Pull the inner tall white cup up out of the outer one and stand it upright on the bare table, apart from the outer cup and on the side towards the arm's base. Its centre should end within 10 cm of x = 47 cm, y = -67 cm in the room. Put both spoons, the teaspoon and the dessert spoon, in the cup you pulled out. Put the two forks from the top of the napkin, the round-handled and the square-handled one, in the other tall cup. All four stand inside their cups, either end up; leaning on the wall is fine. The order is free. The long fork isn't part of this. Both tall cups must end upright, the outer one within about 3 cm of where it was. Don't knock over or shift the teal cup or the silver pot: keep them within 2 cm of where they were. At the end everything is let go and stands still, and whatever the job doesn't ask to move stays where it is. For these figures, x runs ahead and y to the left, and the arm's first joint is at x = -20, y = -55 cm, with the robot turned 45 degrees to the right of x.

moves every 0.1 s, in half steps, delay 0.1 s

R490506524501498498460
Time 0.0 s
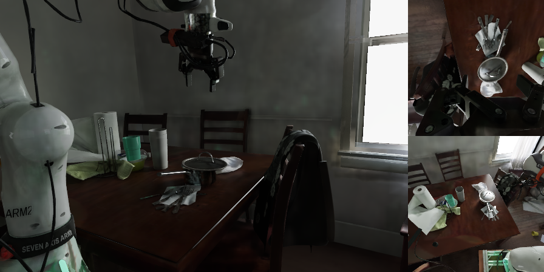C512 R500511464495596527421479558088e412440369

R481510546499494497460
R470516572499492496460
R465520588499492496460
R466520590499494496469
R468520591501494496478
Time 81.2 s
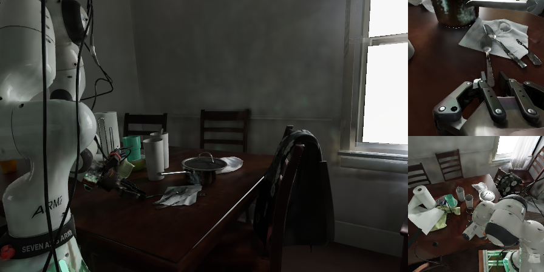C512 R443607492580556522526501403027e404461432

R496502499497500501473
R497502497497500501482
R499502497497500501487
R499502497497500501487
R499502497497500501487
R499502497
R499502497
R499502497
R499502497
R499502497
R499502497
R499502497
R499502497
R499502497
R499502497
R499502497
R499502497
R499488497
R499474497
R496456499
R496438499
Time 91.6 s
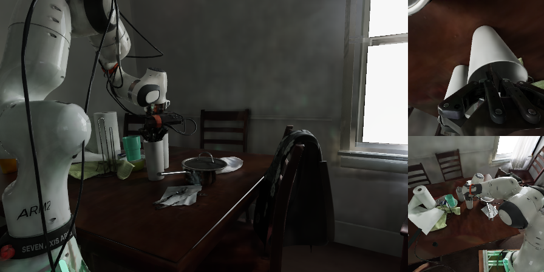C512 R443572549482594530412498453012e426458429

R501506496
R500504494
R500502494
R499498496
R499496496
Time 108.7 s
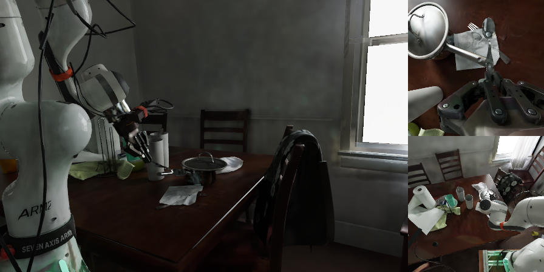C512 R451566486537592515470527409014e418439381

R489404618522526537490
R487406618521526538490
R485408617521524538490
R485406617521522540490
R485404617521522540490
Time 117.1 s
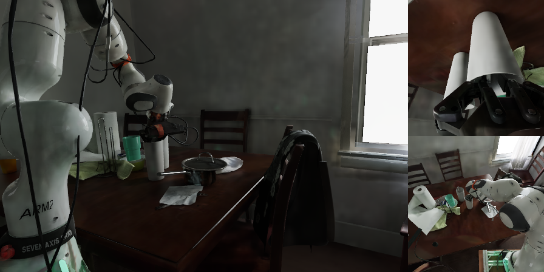C512 R442571549473582551412500453028e423455426

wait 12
R503478497
R506458494
R509422484
R513396473
R519382447
R524378426493502502500
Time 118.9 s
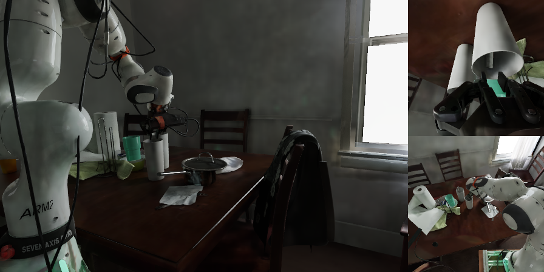C512 R445557550474580553412503453028e423451419

R532386397492502504500
R537394380492502504500
R525434399492502504500
R512470424491502503500
R497500451491500503500
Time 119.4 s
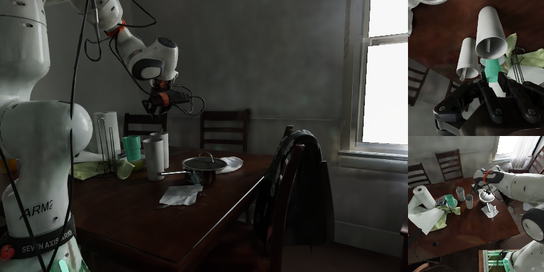C512 R452537537473580555412502453028e423444404

R493518468489500501500
R495522477489500501500
R498518480492502499500
R498512487494502500500
R499504491
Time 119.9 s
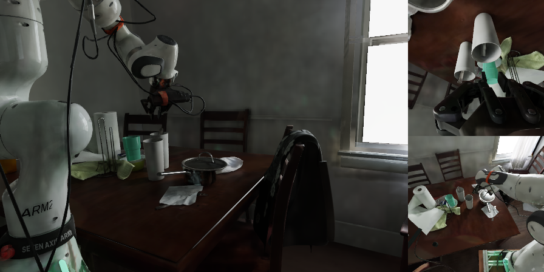C512 R451539534473581551412500453028e423443401

R499498496
R499496497
R499496497
R498496499
hold
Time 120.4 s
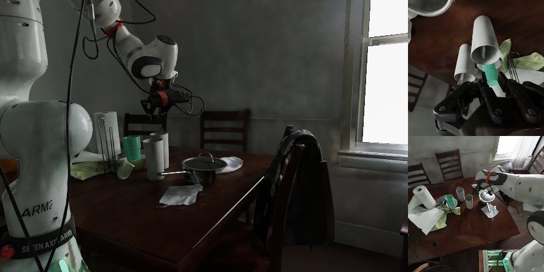C512 R451539534474582551411500454028e423443401

hold
hold
hold
hold
hold
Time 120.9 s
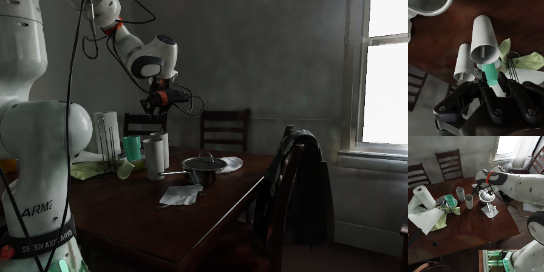C512 R451539533473582551411500454028e423443401

hold
hold
hold
hold
hold
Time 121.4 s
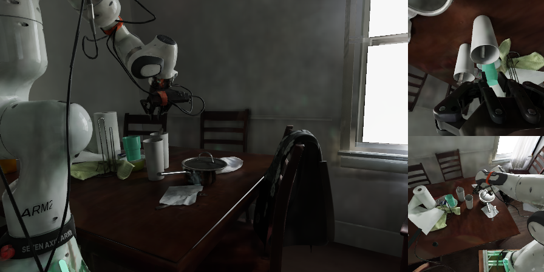C512 R451539533473582551411500454028e423443401

hold
hold
hold
hold
hold
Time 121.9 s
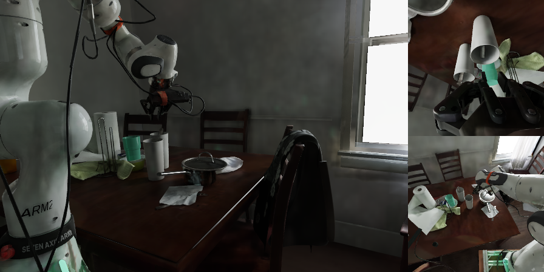C512 R451539533473582551411500454028e423443401

done
